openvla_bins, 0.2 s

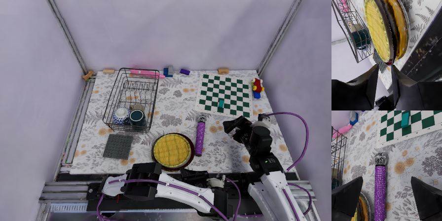R 309 75 870, -7 -57 82, 80 46 39, 86. L 76 261 788, -10 -37 92, 15 91 39, 21. Camera 917, 0 -57 -82

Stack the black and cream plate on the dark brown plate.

128 128 128 128 128 128 255 128 128 128 127 128 128 65
